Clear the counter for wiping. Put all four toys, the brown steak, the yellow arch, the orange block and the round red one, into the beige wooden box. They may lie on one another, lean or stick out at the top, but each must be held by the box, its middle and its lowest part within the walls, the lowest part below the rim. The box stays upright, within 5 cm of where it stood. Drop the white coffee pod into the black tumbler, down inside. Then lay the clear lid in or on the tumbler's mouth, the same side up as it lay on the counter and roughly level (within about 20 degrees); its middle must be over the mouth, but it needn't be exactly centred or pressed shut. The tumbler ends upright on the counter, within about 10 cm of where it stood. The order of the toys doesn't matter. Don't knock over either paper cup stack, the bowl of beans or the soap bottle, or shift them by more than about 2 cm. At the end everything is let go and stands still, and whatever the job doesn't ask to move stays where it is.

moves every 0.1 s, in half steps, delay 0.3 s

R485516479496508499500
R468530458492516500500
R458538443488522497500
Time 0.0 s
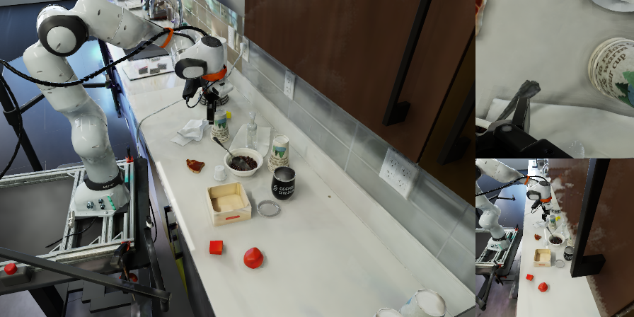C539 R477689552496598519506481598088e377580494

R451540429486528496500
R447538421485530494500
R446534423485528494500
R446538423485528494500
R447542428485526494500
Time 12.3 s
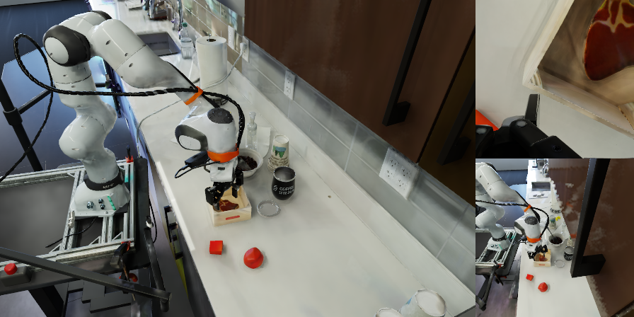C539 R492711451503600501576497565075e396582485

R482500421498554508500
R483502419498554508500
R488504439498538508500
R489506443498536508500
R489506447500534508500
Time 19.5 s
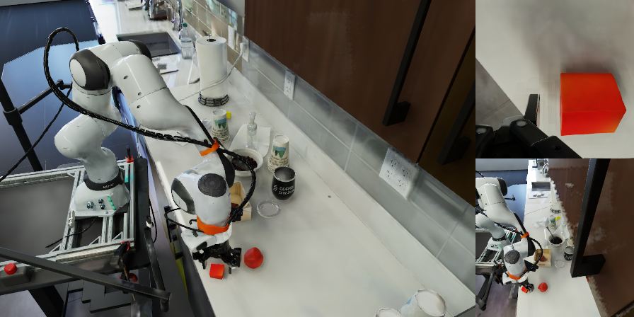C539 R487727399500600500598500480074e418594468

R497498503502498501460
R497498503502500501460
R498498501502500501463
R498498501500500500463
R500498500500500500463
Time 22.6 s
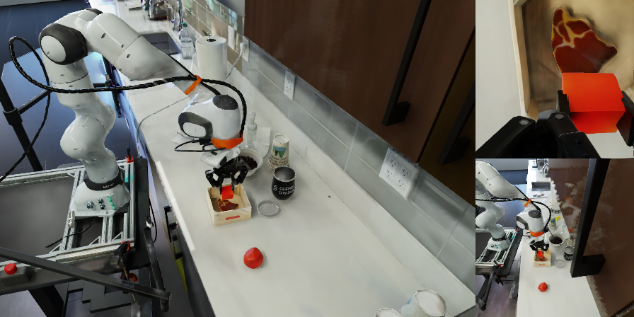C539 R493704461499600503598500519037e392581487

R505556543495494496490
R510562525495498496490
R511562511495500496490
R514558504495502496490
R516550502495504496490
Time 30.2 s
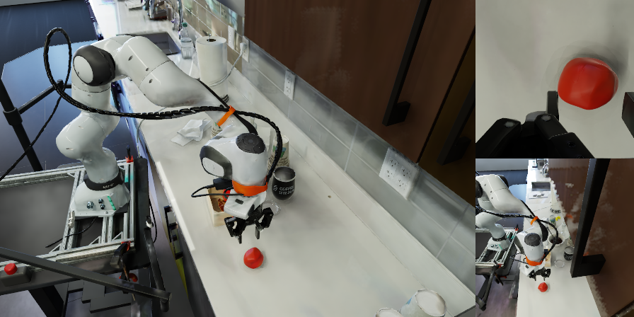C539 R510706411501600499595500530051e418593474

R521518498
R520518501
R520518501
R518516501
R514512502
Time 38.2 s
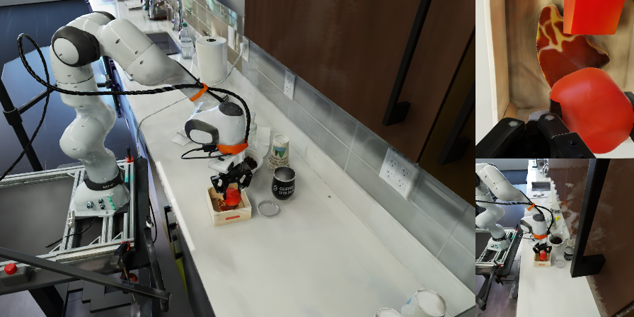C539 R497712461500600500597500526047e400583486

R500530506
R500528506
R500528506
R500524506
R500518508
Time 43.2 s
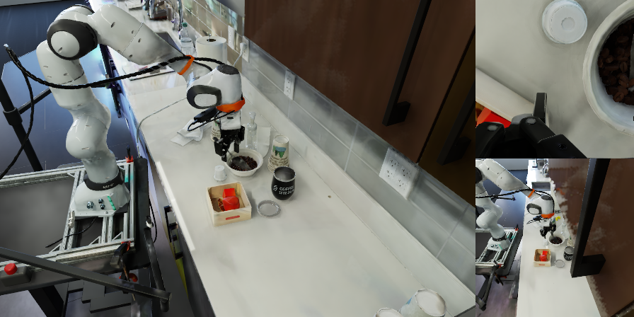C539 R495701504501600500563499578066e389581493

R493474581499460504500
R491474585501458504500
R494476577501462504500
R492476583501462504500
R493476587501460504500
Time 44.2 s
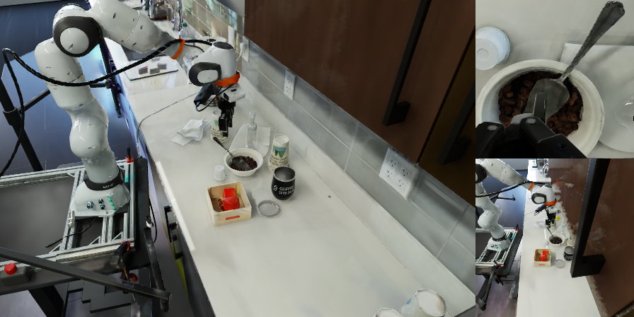C539 R492693535503600500520500598066e387581497

R501490594500458508500
R502492585500462508500
R503496590500462508500
R503498594498458506500
R504500586498462506500
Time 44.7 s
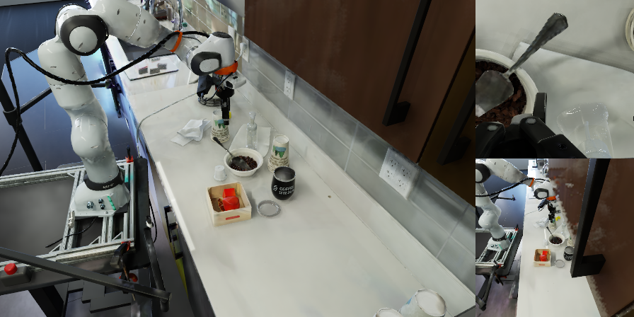C539 R491690550503600500496500600066e389581499

R503502588498460506500
R504504590496458505500
R505504580496462505500
R505504586496460505500
R504504590496458505500
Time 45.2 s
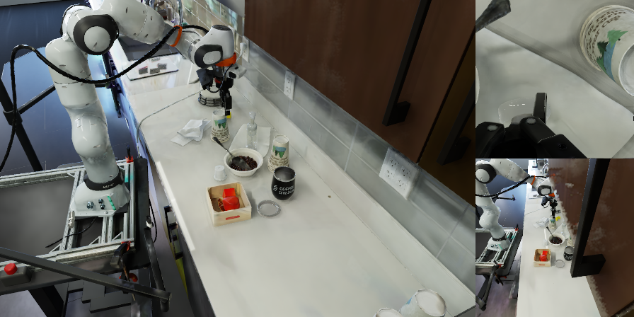C539 R490689567503600501473499596066e394582503

R507504583496460505500
R505514586496460505500
R507522589496458505500
R507526583496462505500
R507540583496462505500
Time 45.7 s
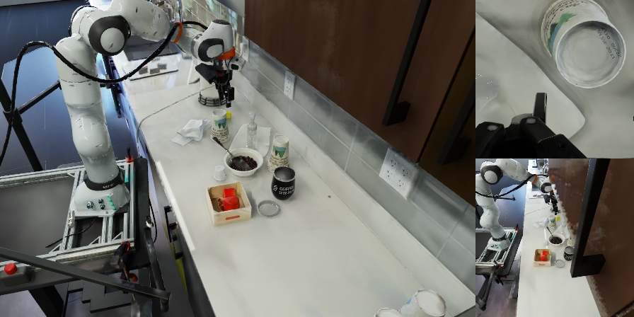C539 R489689582502600501452500587066e400585508

R507552581496464505500
R508558577496466505500
R510564579498466506500
R511564580501466504500
R514562578501468502500
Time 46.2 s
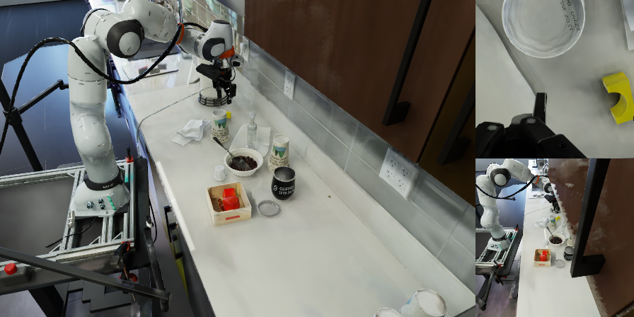C539 R488694596502600500433501575066e408589514

R514546562501476502500
R514538556501478502500
R514532549501480502500
R513530545502482501500
R512528541502484501500
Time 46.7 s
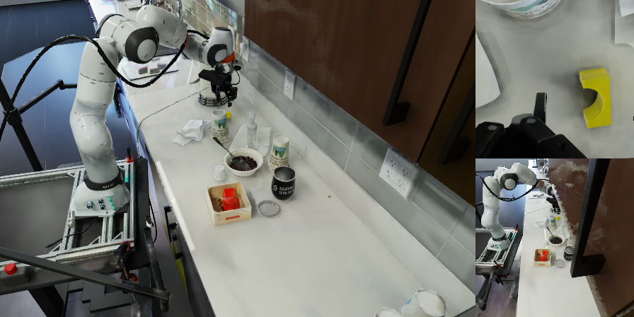C539 R487705607500600499421501562066e416595520

R510526538502486501500
R509522534501488502500
R510520532501488502500
R509518529501490502500
R509518527501490502500
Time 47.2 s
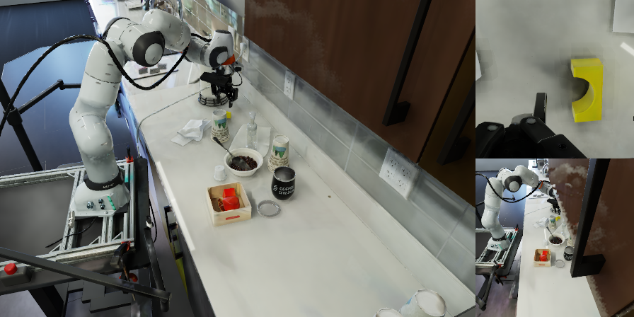C539 R487709612501600499417501555066e419599524

R508516525501490502500
R509514521501492502500
R508510517502494501500
R509508513
R509506513
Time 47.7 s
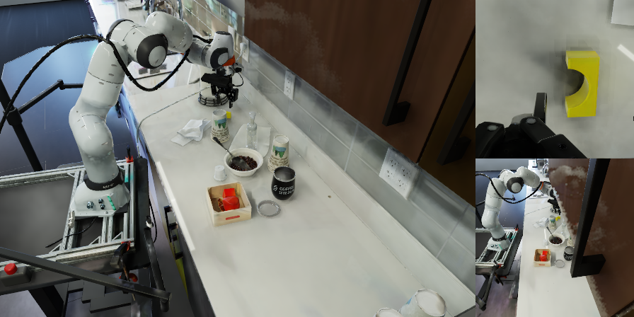C539 R487711615500600499414501551066e421601526

R507506512
R507506512
R508506510
R507504506
R505502504
hold
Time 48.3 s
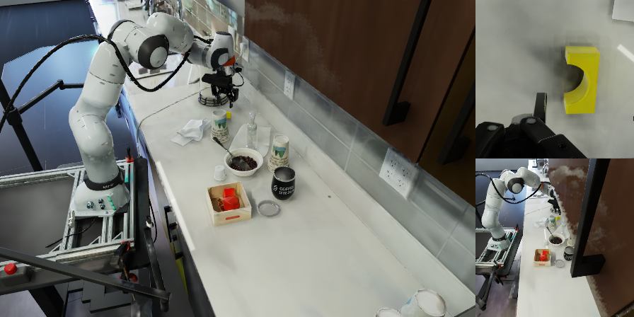C539 R487712617501600499413501550066e421602526

hold
R499498496
R497498495
R497498497
R497500497
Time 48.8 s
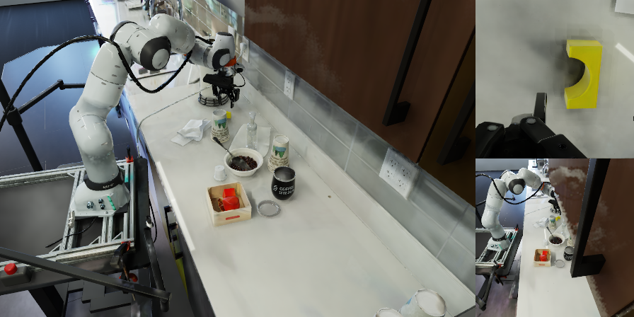C539 R489713618500600500413500549066e423603527

R497500497
R497500495
R497500495
R495522495
R493540494
R493552496
R498544499
R501540502
R504534501
R504532501
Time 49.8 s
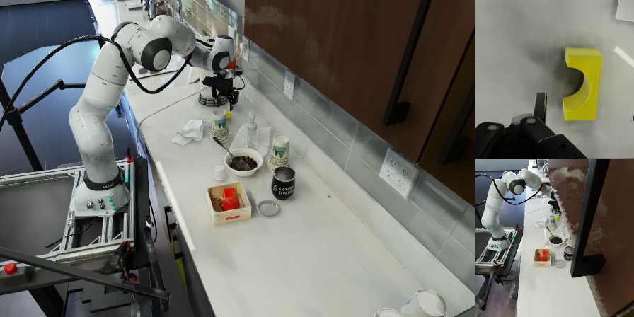C539 R487717617499600499413500549066e424604527

R504530501
R504528499
R504526499
R504524499501506498500
R504524499501506498500
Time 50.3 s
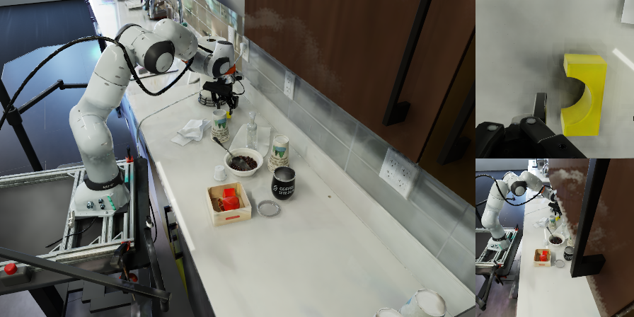C539 R487723617499600500412499548066e425606528

R506518500501506498500
R506512500501506496500
R506508502501506496500
R506506502501506496500
R506506502501506496500
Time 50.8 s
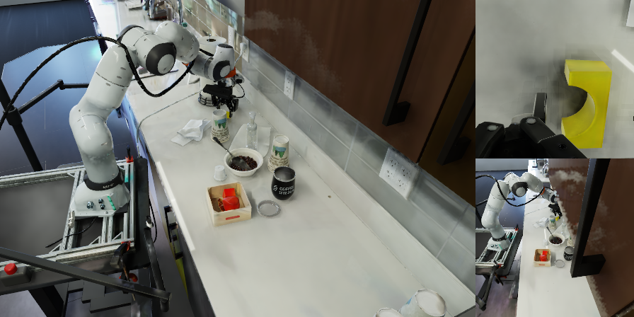C539 R487726617498600500412498548066e426608529

R506506502501506496500
R504506499
hold
hold
hold
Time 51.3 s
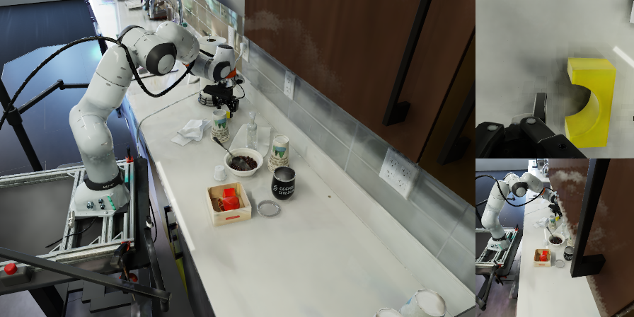C539 R487726617499600500413499549066e426608529

hold
hold
hold
hold
hold
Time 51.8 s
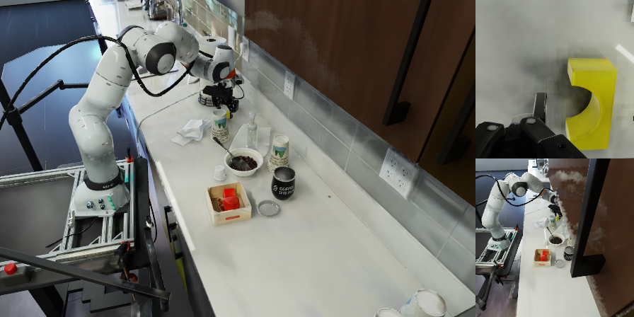C539 R487727617500600500414500550066e426608529

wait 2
R498496499500498500460
R498496499500498500460
R498496499500498500460
R498496499500498500460
R498496499500498500460
R498496499500498500466
R498496499500500500476
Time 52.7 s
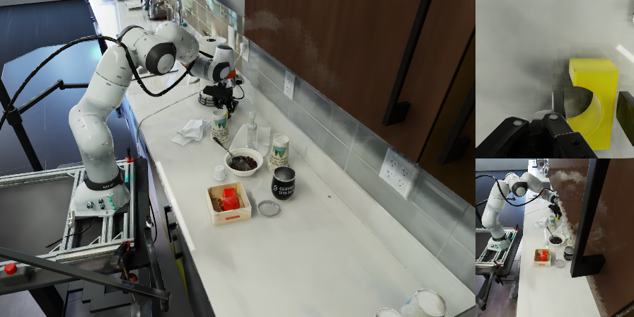C539 R488727617500600500414500550038e426608529

R498498499500500500486
R498500499499500502486
R498500499499500502486
hold
R497460489499504502490
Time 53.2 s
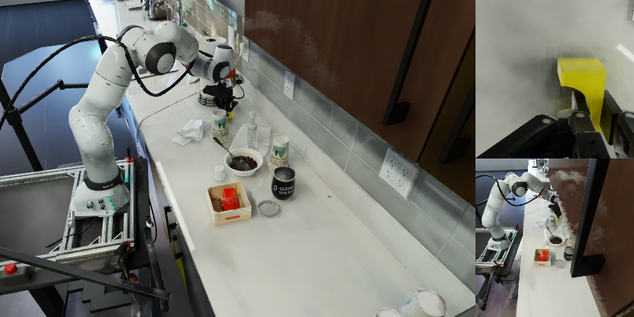C539 R488727617500600500414500550014e426607529

R498422479499508502490
R496390460499518502490
R493372442499526502490
R488370428499530504490
R486376424499532504490
R484382423501534504490
R483386425501536504490
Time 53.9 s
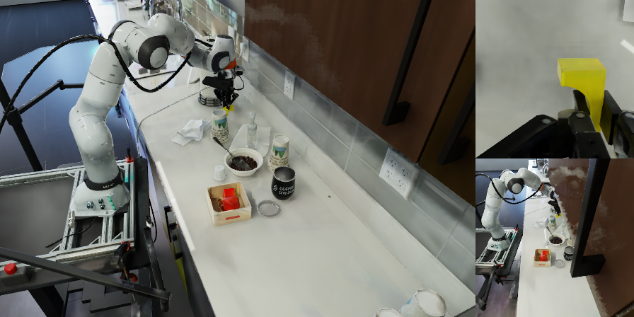C539 R489712613501600500417501556014e421601525

R484402413501542504490
R485416403501546504490
R487448395501550502490
R486474392501552502490
R484492413501542502490
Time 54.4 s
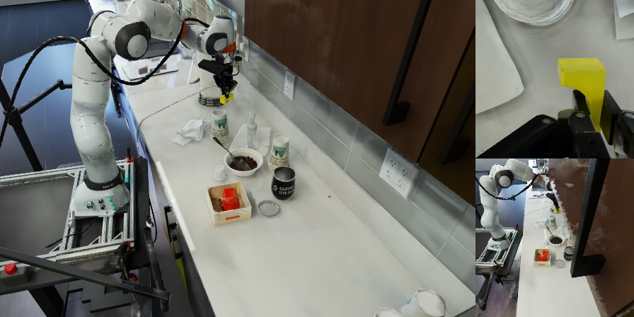C539 R489690600501600499430501571014e409590515

R486500415503542503490
R489502418504544501490
R494500430504540501490
R495500426504542499490
R496500422506544500490
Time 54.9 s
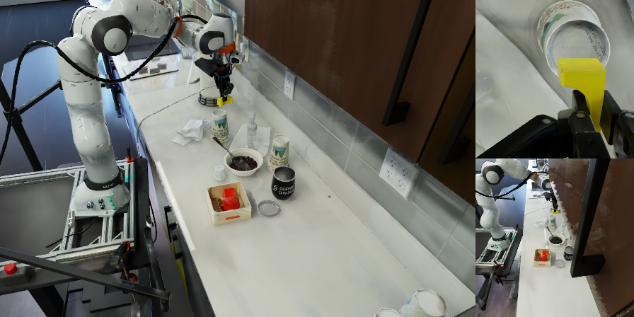C539 R487685581500600498451502587014e400585508

R497500435506538500490
R497502429506540500490
R498506425505544497490
R497506435505540497490
R499508429505540497490
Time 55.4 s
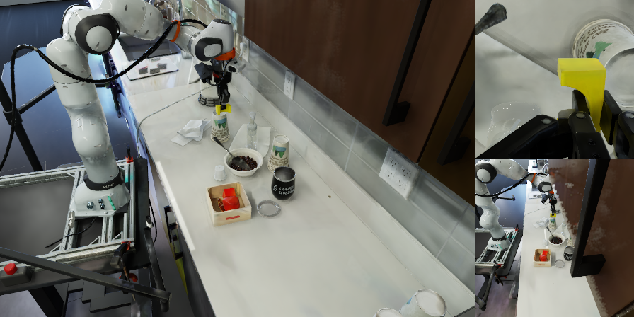C539 R487685566499600498472502596014e393582503

R498510425505544497490
R499510435505540497490
R498510431505540497490
R499510427505544497490
R501508436507538498490
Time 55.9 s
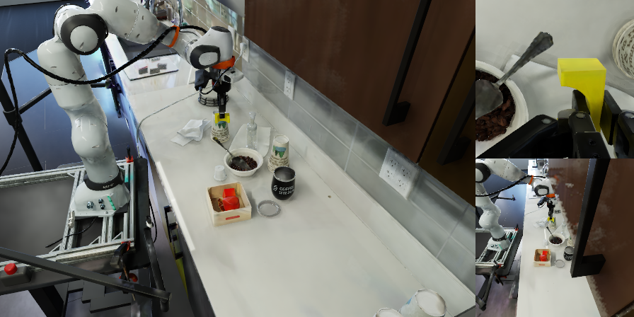C539 R486688551499600498495502600014e387581499

R500510430507540498490
R502510426505544497490
R501508434505540497490
R502508430505542497490
R503510426505544497490
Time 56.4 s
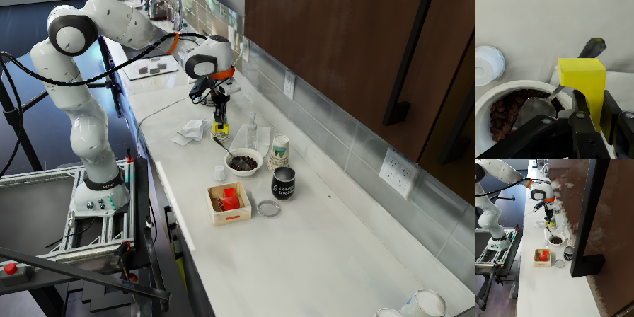C539 R486691537499600498518502598014e383580496

R503508436503538497490
R504510431503540497490
R505510427503544497490
R506508433503538497490
R508508425503540497490
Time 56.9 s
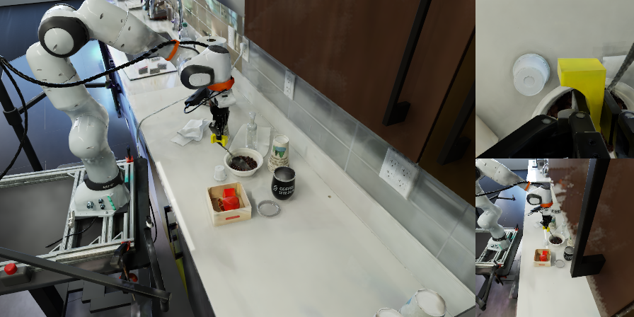C539 R485694522499600499541502591014e380580494

R507508421501542496490
R507506429501538496490
R508508425501540496490
R507510419501544496490
R507508427499538498490
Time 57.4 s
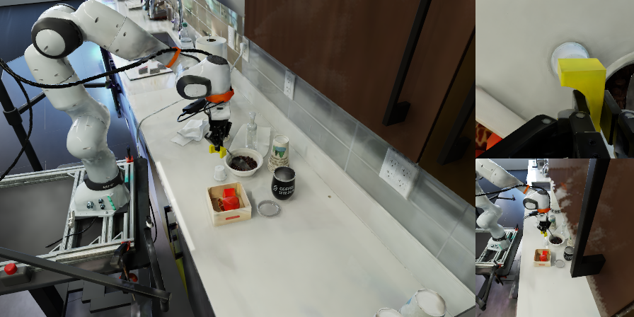C539 R484697508498600500561501579014e378580492

R507508419499540498490
R509510415499542498490
R510508424499538498490
R512510418497538497490
R513512421497538497490
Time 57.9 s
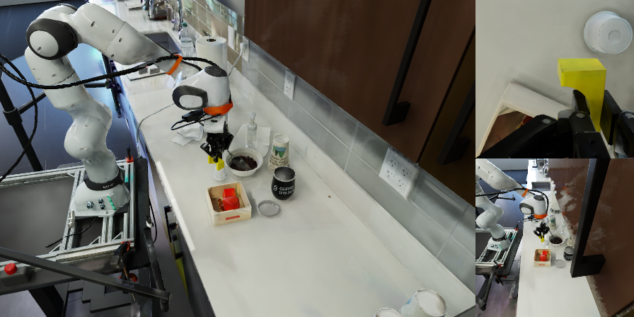C539 R484699494498600501578501563014e378580491

R513514423497538497490
R513512444498528499490
R515512452498524499490
R518510457498522499490
R518510457498520499490
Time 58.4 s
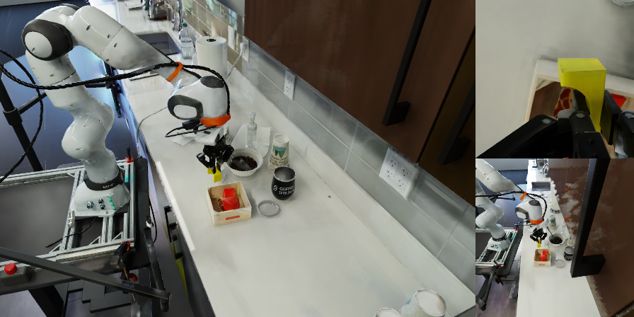C539 R483701480500600501590500544014e378580490

R518510457498518499490
R519508462496516499490
R520508466496516499490
R519508468496514499490
R519506468498514499490
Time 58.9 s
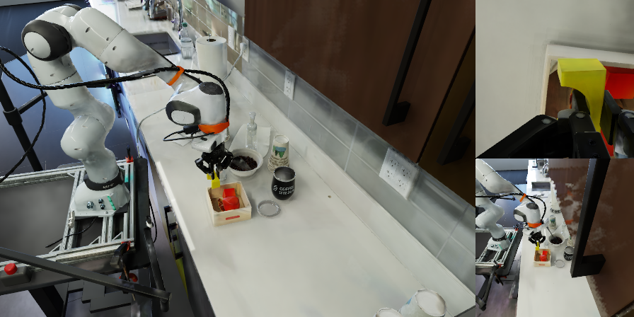C539 R482702474500600502594500534014e379580490

R517506467498514499490
R518506472498510499490
R518504478498508499490
R519504482498506499490
R521502485498506499490
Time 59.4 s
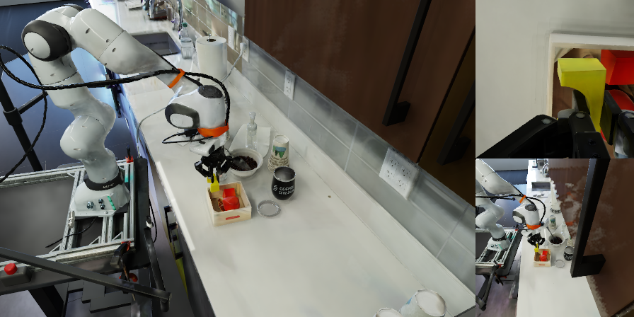C539 R482703470500600501596500529014e380580490

R520502487
R520502487
R518502488
R515502490
R510500494
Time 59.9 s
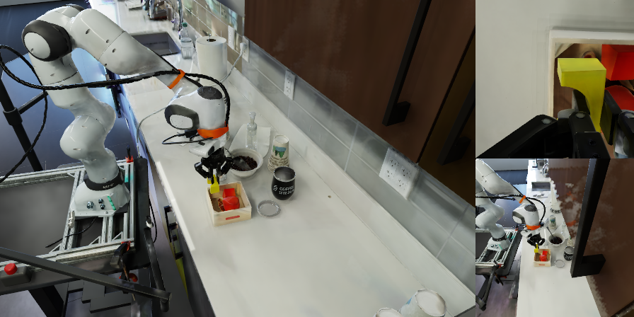C539 R483703469500600501596499527014e380580489

R505500497
hold
hold
R497498503
R497498503
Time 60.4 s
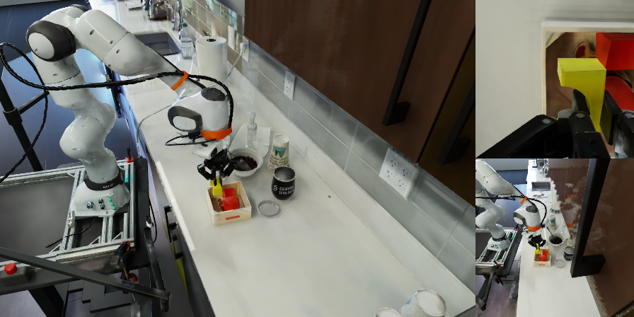C539 R485704468500600501597500525014e383580489

R497498503
R497498503
R496498501
R496498501
R496498501
R498516501
R499532502
R501544502
R501540502
R502540501
R504536501
R504534501
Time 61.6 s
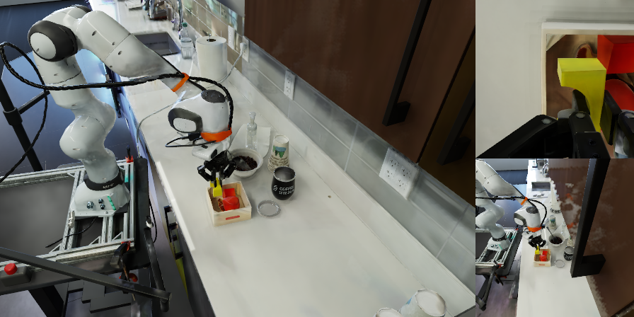C539 R485706468500600500597500525014e384580489

R503532503
R501530502
R501530502
R501530502
R501524502
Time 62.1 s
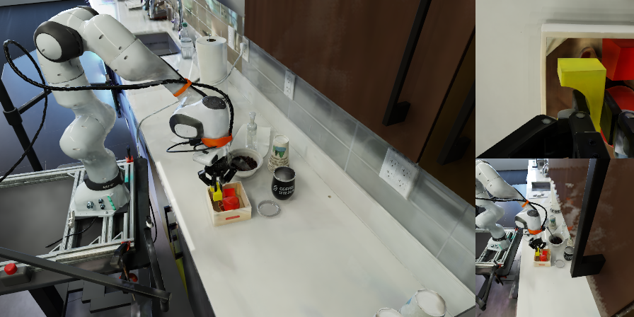C539 R485711468500600500597500526014e388580488

R503518503
R503514503
R503510503
R503510503
R503510503
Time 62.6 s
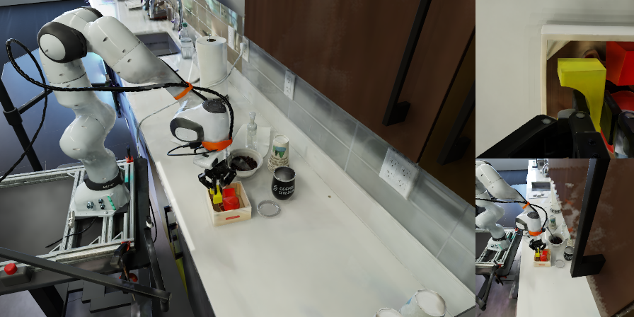C539 R485714468500600500597500526014e390581488

R501508504
R501506504
R501504504
hold
hold
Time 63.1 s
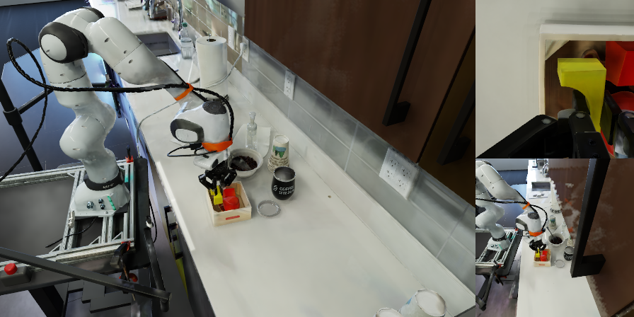C539 R485715468500600500597500525014e391581488

hold
hold
R499498502500498500514
R499498502500498500511
R499498502500498500511
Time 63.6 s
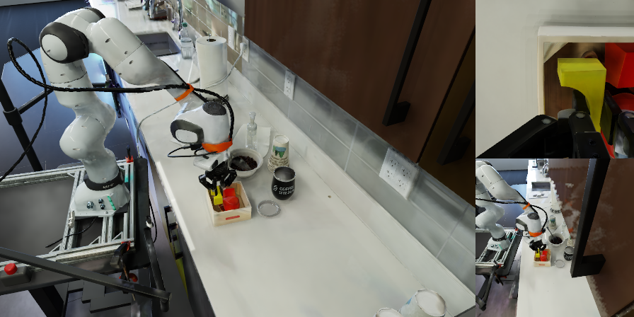C539 R485716468500600500597500525014e391581488

hold
hold
hold
hold
R494466515
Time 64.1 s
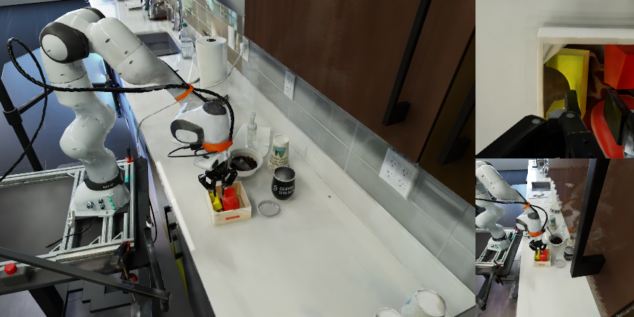C539 R485716468500600500597500526025e391581488

R488436530
R476436558499502502500
R466448578
R463468577499508502500
R457486582499508502500
R454494577499510502500
R458496571499508502500
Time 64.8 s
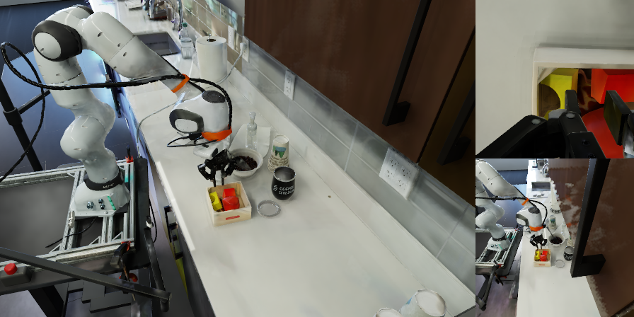C539 R485709476501600501596499527025e385580490

R466494549498508501500
R472492540498508501500
R477492533498508501500
R477494533500508500500
R477494531500508500500
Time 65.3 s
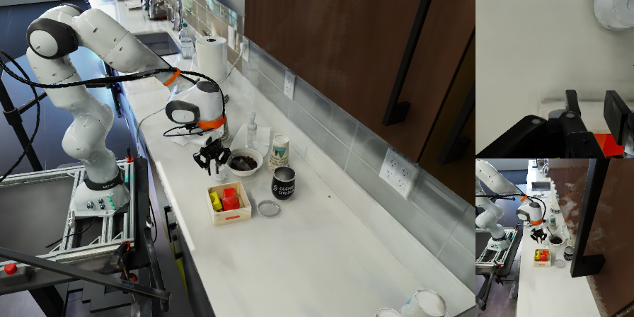C539 R479709490500600501597500526025e378580492

R481494526500506500500
R484494522498506499500
R484494521498506499500
R484494521498506499500
R487494519498506499500
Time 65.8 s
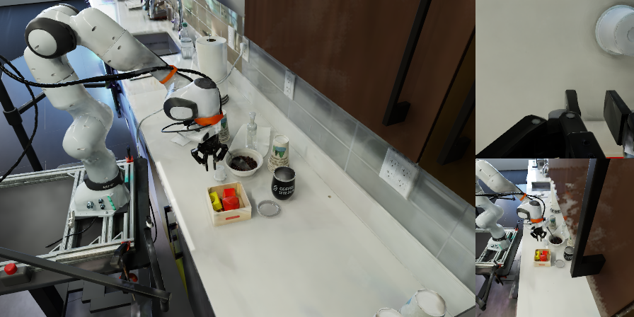C539 R477709495500600501597500525025e376580493

R488494515498506499500
R491492510498506499500
R493492504500506500500
R493494502500506500500
R492494500500506500500
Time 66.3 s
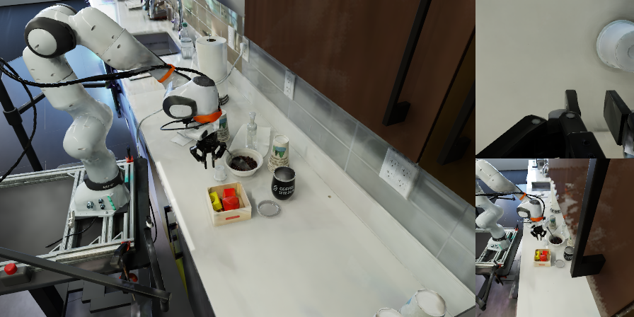C539 R475709499500600500597500525025e375580493

R492494500
R494494500
R494494500
R496496501
R496498501
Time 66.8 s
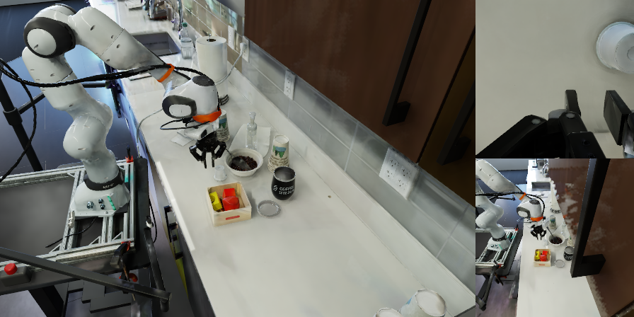C539 R475709499500600501597500523025e374580493

hold
hold
hold
hold
hold
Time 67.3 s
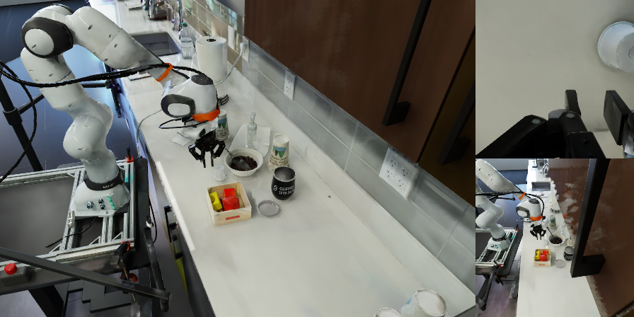C539 R474708499500600501598499522025e373580493

R505504504500484500540
R509506506500468500540
R511508507500454500540
R515510506500446500537
R517512505500442500527
R522514502500442500518
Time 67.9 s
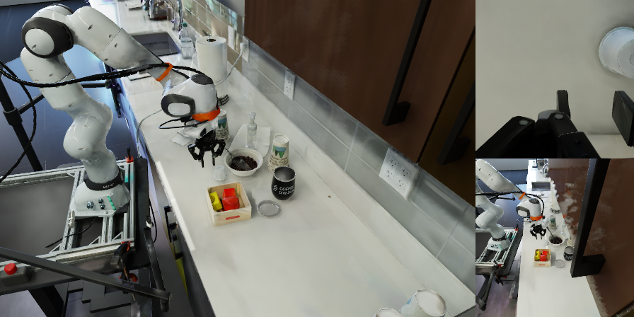C539 R474708500500600500596500529042e373580493

R527516501500442500509
R531516500498442499500
R533516501498440499500
R533518501498440499500
R535518499498440499500
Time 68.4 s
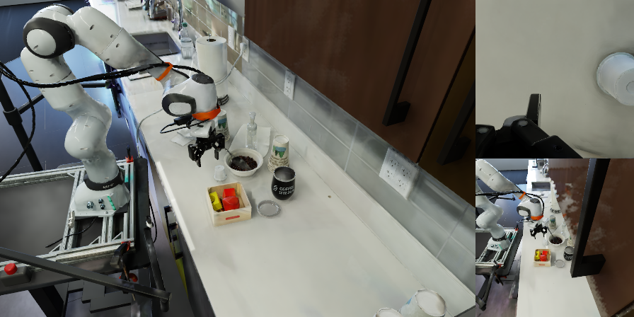C539 R474709503500600501581500559074e374580493

R535518499499440498500
R536518497499440498500
R536518497499440498500
R536518497499440498500
R535518499499440498500
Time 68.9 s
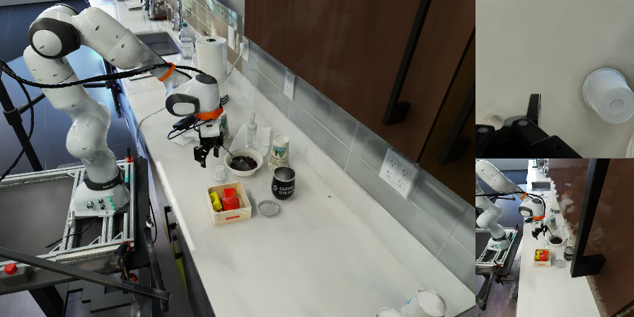C539 R476710505499600501556500583074e377580492

R535518499499440498500
R535518499497440497500
R536520497497440497500
R536520497497442497500
R536520497499442498500
